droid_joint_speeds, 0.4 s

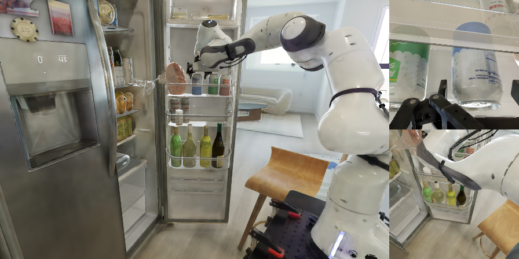R joints -48 39 38 -68 -55 135 45, 788 -382 1178, 50 -47 -73, 69 72 0, 79. Camera 62 631 1266, 56 -77 -31, -80 -59 2

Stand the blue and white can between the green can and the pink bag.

[-0.23, -0.56, 0.17, -0.52, 0.27, 0.01, 0.03, 0.10]
